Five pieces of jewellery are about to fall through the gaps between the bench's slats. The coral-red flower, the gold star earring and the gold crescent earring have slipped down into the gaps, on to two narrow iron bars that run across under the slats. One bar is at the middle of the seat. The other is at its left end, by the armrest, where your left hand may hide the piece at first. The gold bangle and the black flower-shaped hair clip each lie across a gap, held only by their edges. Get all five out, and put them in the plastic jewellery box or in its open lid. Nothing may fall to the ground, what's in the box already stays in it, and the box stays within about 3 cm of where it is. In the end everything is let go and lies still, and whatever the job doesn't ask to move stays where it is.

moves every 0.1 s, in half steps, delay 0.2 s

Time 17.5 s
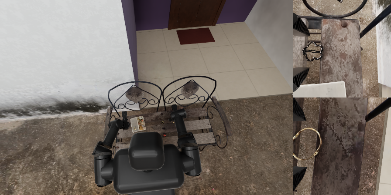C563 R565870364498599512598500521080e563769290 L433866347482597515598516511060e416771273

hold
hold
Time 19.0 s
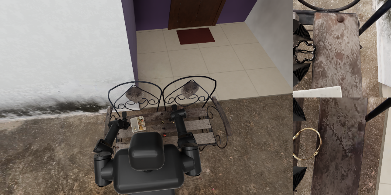C563 R565870364498599512598500521080e563769290 L432874349485598516599514510043e417769277

L498500500500500500460
hold
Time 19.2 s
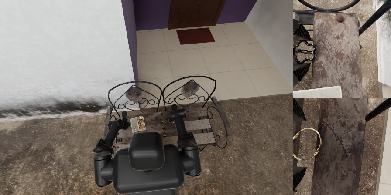C563 R565870364498599512598500521080e563769290 L432874349485598516599514510043e417769277

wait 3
R500518500 L506474496
R498536502 L511448491
R494528498 L538432505500496494490
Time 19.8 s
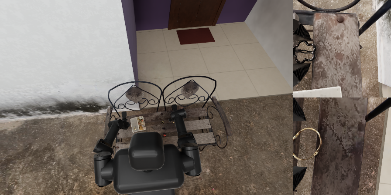C563 R566871365498599513598499521080e563769291 L432872349484598516598514510043e416769276

R494508498 L561430517499494490490
R498500502500500500460 L593450537499490484490
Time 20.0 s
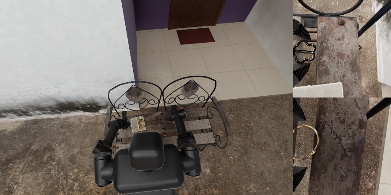C563 R566874365498599512598499521080e562768292 L434867348484598515598514510043e416770275

R498500500500500500460e512496503 L604472546498486480490
R496500500500500500460e516496503 L585502540499488484490
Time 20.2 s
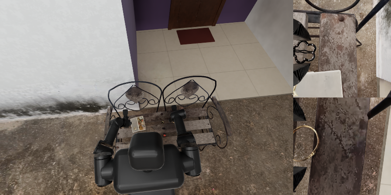C563 R565874365498599512598499521075e562768293 L443860351489598514599509514043e421770277

R502500500500500500460 L556524528497492490490
R498500500500500500460 L533540512498496494490
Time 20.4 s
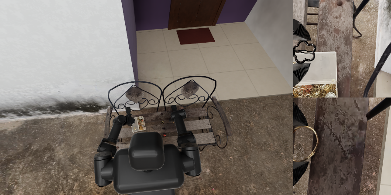C563 R565874365498599512598500521064e563768293 L451859355494599513598503517043e425770280

R496500498500500502460 L527544510e515484533
L510528503498498500514e504488522
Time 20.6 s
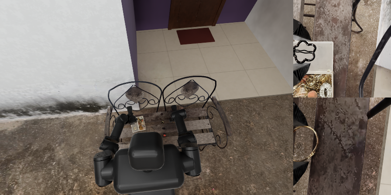C563 R565874365498599512598499521064e563768293 L456862357497599513598500520043e428769283

L500508500498500502511
R504502496 L498500500500500500509
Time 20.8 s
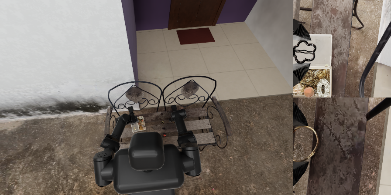C563 R565874365497599512598500521064e563768293 L458866358498599512598499520043e430767286

hold
hold
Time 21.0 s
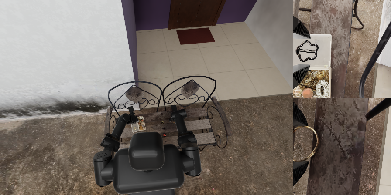C563 R565874365497599512598500521064e564768293 L458867358498599512598500520051e430767287

hold
hold
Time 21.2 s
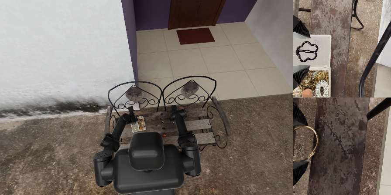C563 R565874365497599512598500521064e564768293 L458867358498599512598500520052e429767287

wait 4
R494476498 L495456488
R490452495500502500490 L488412477
R454436499504506504490 L472402454512502501500
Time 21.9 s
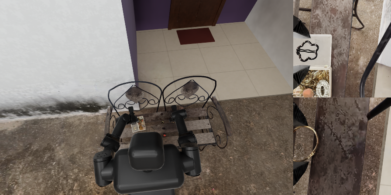C563 R565873364498599511598500521064e564768291 L458864357497599511598500520052e428768284

R424434498506510506490 L463410429520504502500
R391452484507512510490 L452432397522506504500
